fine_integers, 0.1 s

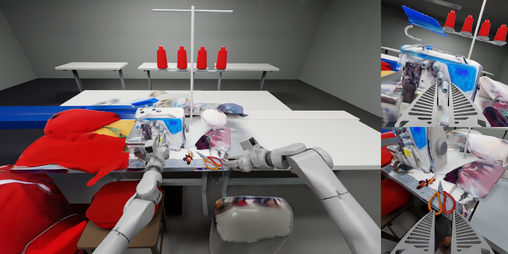R 604 -178 83, 60 44 -67, 59 -81 0, 38. L 718 165 160, 100 1 0, 1 -97 23, 25. Base. Camera 46 24 651, 84 -2 -54, -1 -100 1
60385,-17760,8282,-25267,-8257,-11239,3796,71785,16459,16025,21020,2521,21072,2451,0,0,0

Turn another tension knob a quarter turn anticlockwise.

60391,-17759,8276,-25258,-8272,-11227,3918,72291,16852,16472,22293,38,22337,2435,-1,0,-3
